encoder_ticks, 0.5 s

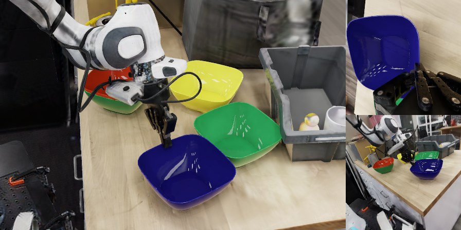R joints -15 1 3 -140 -36 142 14, 475 -158 89, 1 -37 -93, 0 93 -37, 3. Camera 36 -918 856, 41 68 -61, 86 -52 0
1881,2058,2078,455,1639,3661,2212,3

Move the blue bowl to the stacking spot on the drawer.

1996,1970,2190,404,1730,3555,2347,0
